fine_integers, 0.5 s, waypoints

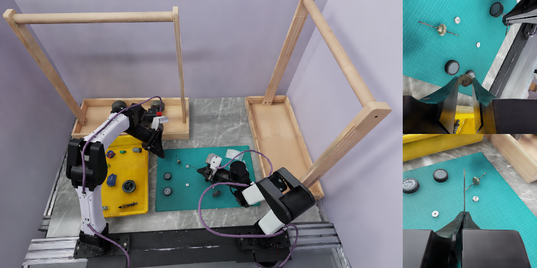R 264 -71 84, 48 86 -16, 88 -46 12, 1. L 335 90 115, -18 -75 -64, -55 -46 70, 19. Camera -156 -49 972, 57 -3 -82, -5 -100 1
26411,-7089,8417,-16827,-11355,-15308,95,33534,8989,11532,21371,-7466,1041,1908

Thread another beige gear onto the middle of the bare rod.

26476,-7191,8333,-16834,-11347,-15349,0,31663,2908,13701,18061,-8272,920,1287
